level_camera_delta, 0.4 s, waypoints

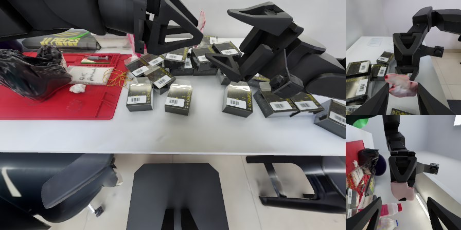R 84 102 209, -97 -25 1, 25 -97 2, 64. L 35 93 217, 96 27 2, 3 0 -100, 39. Base. Camera 299, 0 87 49, 100 0 0

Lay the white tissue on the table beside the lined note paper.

R488500502500501500499 L504501499500500499497 B500500500
